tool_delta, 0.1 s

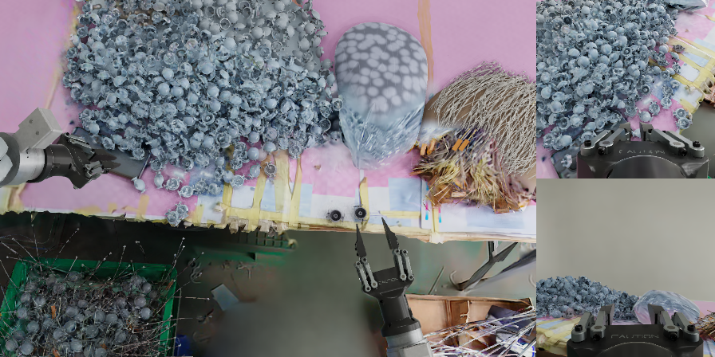R 184 1094 328, -25 -16 96, 97 -4 24, 47. L -268 1025 424, 44 84 33, 55 4 -84, 14. Camera 1156, 0 93 36, 100 0 0

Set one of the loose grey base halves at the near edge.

R515516483501501500501 L500510521494494508499
